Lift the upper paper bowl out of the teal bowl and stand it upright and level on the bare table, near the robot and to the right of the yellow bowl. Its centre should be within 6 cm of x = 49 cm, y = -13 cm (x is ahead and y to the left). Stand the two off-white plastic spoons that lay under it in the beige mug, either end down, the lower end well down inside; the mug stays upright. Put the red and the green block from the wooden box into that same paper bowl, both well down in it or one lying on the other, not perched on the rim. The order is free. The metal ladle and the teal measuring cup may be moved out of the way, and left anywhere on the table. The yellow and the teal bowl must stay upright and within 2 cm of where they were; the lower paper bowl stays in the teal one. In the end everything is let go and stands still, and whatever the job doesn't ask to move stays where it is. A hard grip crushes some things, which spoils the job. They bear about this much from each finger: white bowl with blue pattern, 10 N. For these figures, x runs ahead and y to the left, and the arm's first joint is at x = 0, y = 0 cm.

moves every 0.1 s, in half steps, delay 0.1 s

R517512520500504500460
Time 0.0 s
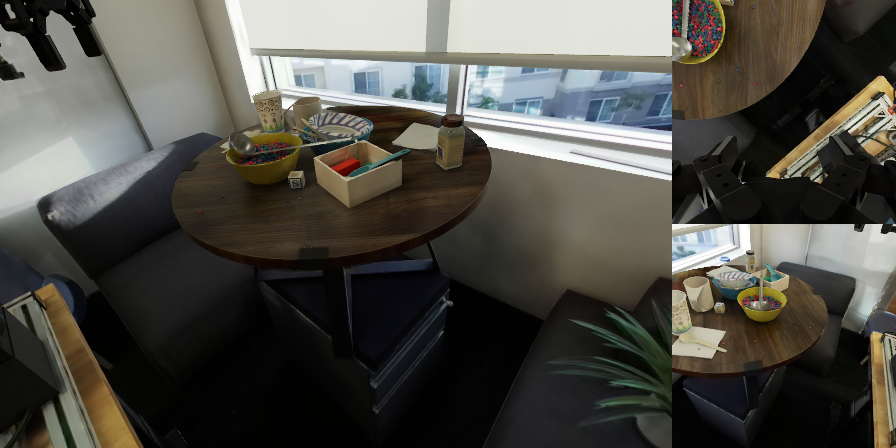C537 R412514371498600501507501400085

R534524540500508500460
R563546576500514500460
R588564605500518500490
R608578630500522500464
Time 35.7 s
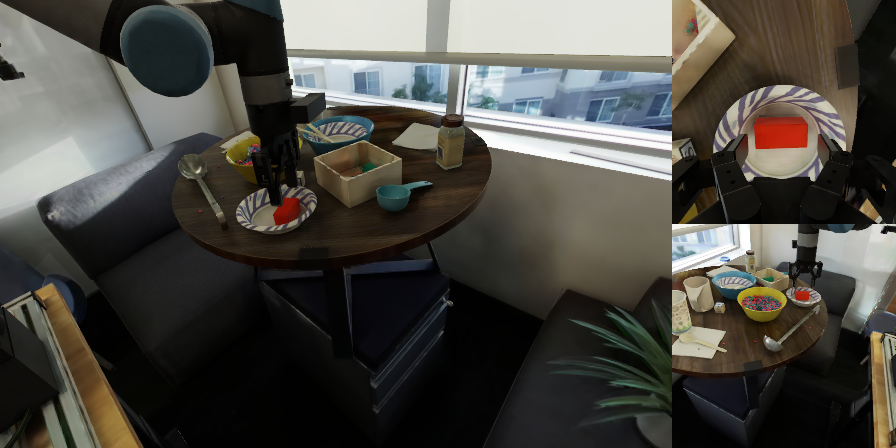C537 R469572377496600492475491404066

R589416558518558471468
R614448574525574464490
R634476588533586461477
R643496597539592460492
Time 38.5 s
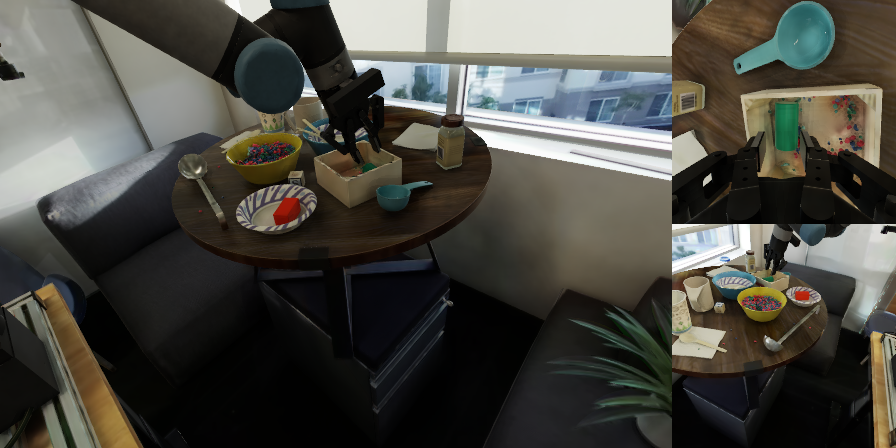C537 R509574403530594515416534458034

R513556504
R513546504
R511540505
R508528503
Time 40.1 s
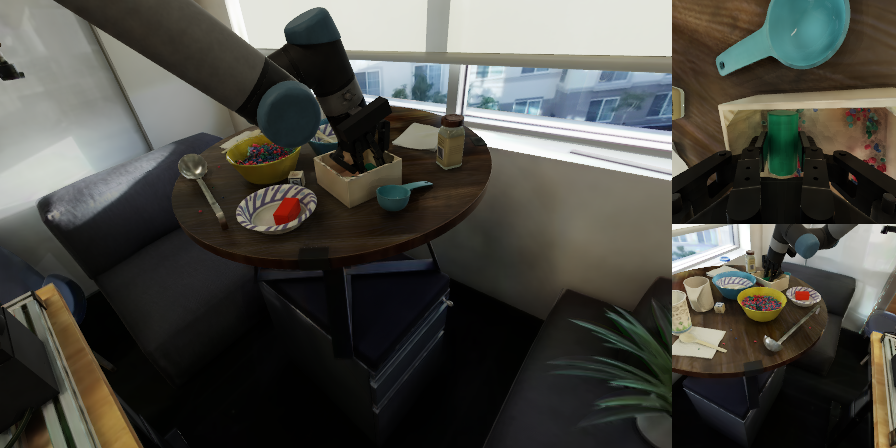C537 R511584404530594515415534459028

R500500500500500500487
R493470497
R487442494
R478400491
R472366486
R444370474498508502490
R418384461497514507490
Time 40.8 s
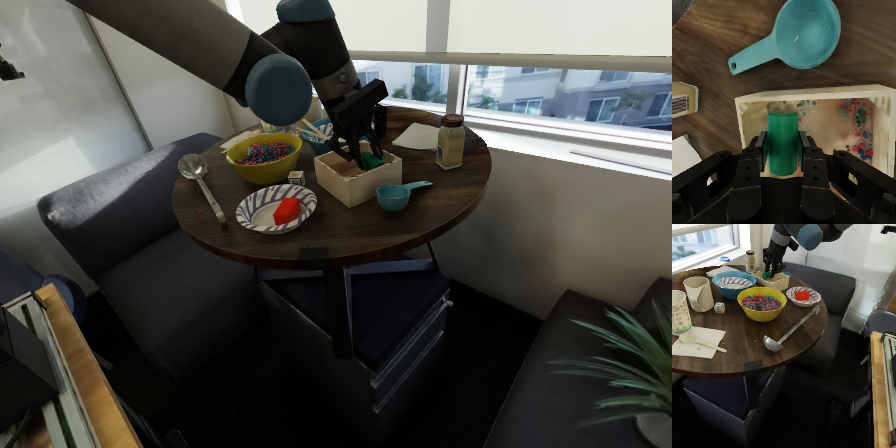C537 R509573403530594515415534459028

R376424441493524509490
R342458426492532513490
R314484414488538514490
R298502406488542516490
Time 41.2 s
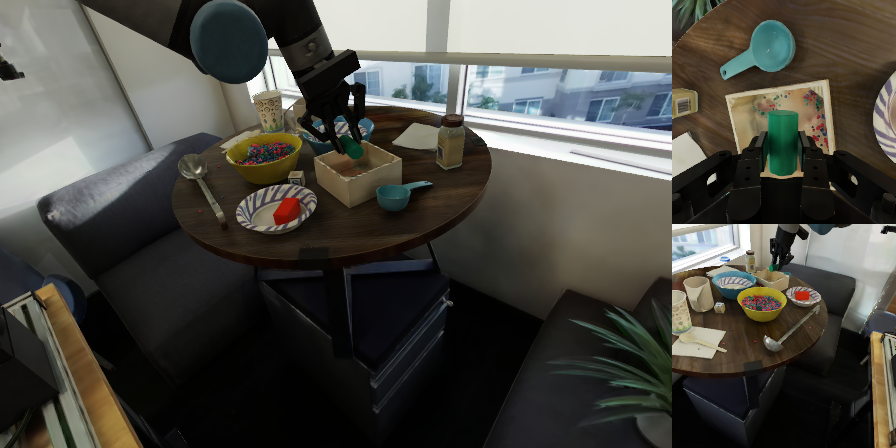C537 R494564396527596509410529467028

R294510404486544514490
R295514406486544514490
R323512419487538510490
R351512431489532508490
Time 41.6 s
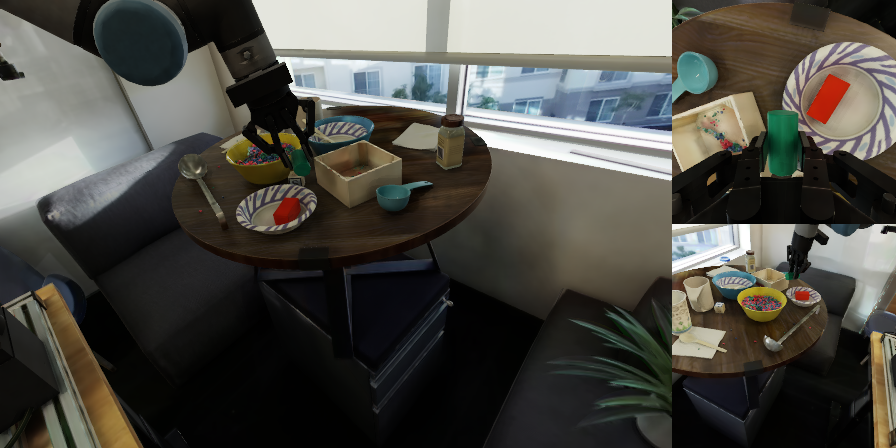C537 R470565385522598499404522482028

R396508452493522505490
R435504469496514503490
R463502483498508502490
R480500491
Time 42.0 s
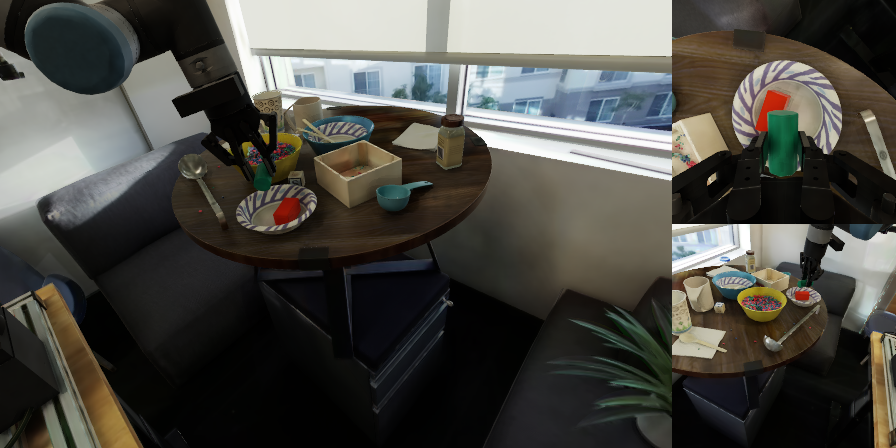C537 R459566380520598495402520490028

R489498495
R493498497
R496498499
hold
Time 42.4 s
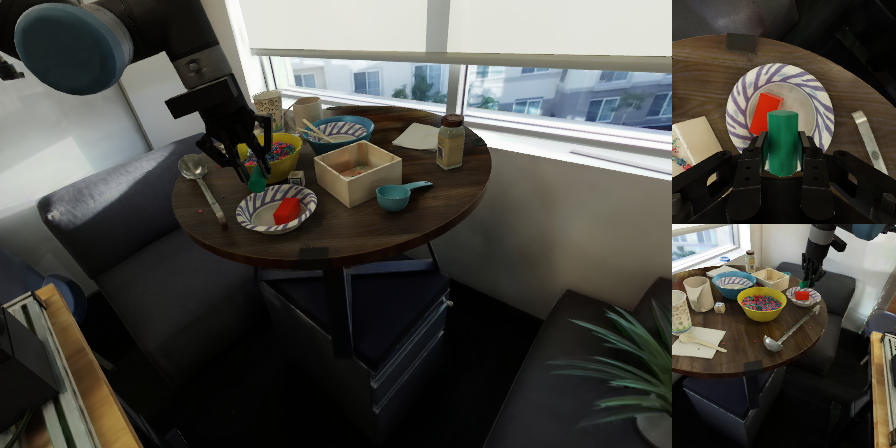C537 R458566379520598495402519491028

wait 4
R502524500500500498490
R502548502501500496490
R502572500
R502588500501502496490
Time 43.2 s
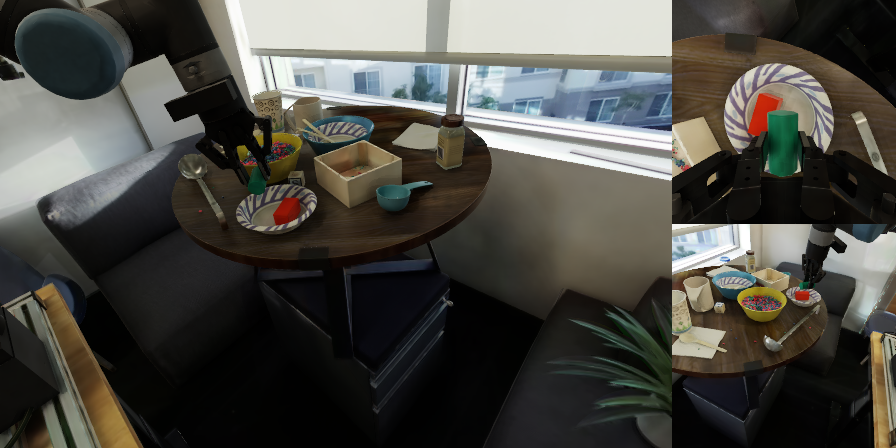C537 R457568379520598495402520491028

R500584500
R500574500
R500552500
R500534500
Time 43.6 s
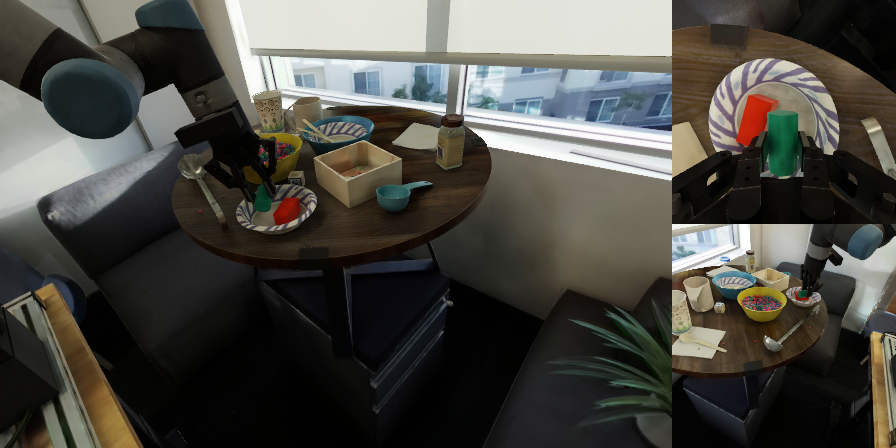C537 R458578379522597495403521492028

R500520500
R500512500
R500508500500500500514
R500504500500500500508
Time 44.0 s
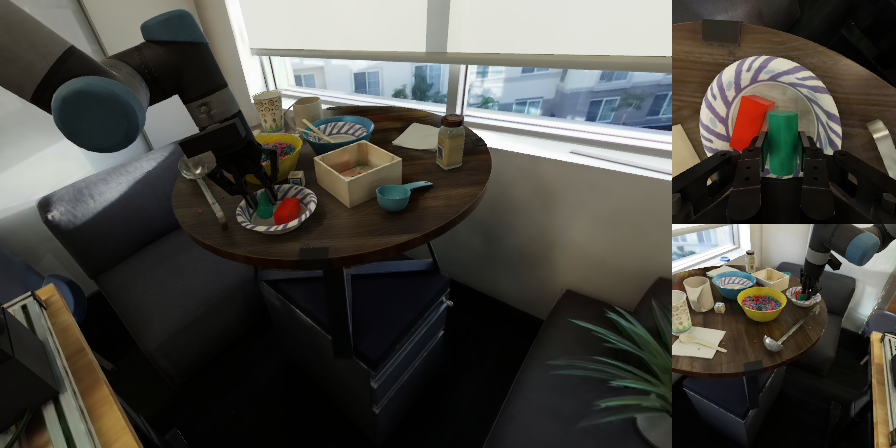C537 R458581379522597495403522492028

R500500500500500500508
R500498500500500500508
R500496500500500500507
hold
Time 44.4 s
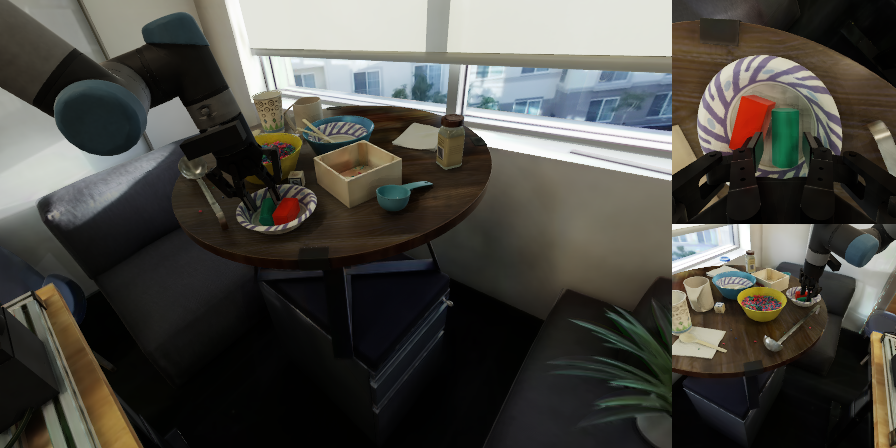C537 R458581379522597495403521492036

hold
R500496500
R500496500
hold
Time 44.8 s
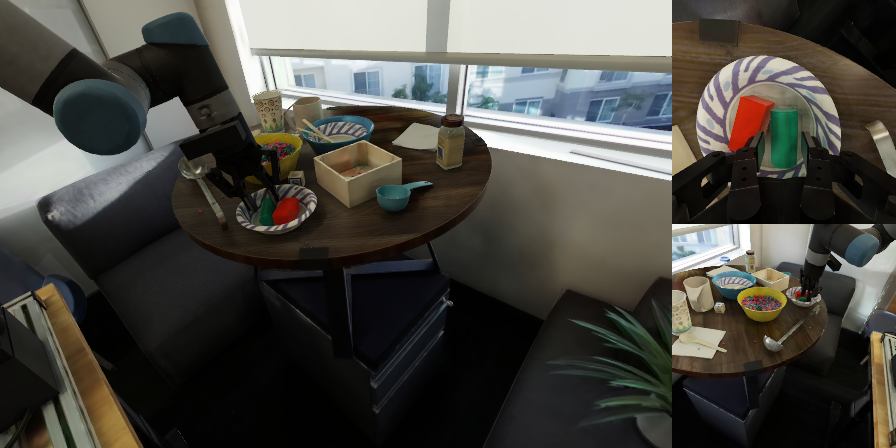C537 R457581379522598495403521492036

hold
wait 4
R494470501
R488440504
R491402507498498500500
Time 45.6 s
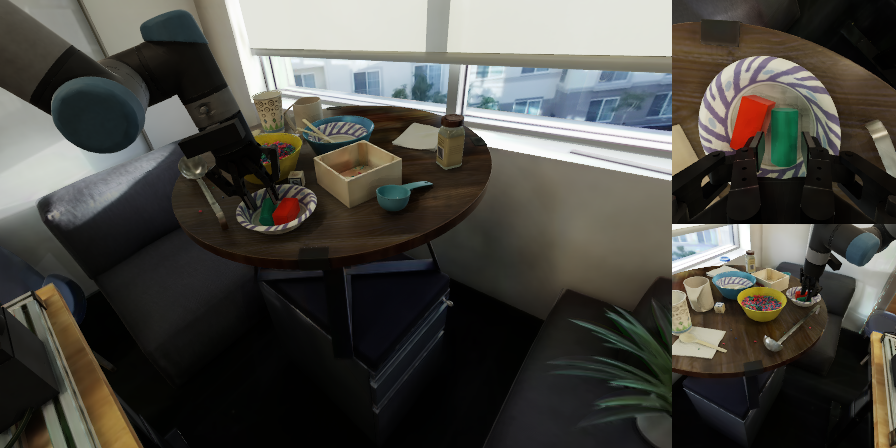C537 R457579379522597495403521492036

R494372511498496500500
R501374548494476499484
R506384584490458499484
R513412633484434498484
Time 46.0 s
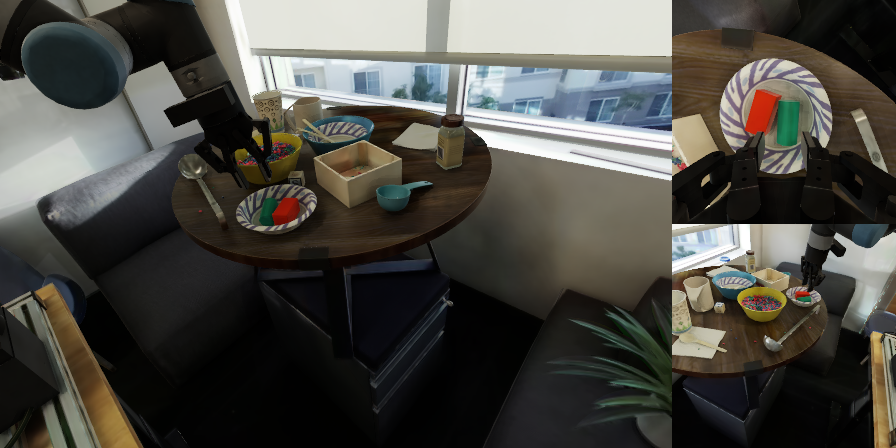C537 R457566382522597495403521487036

R517436673478414499490
R519456701474402500492
R522468719470394502500
R521476727468390503500
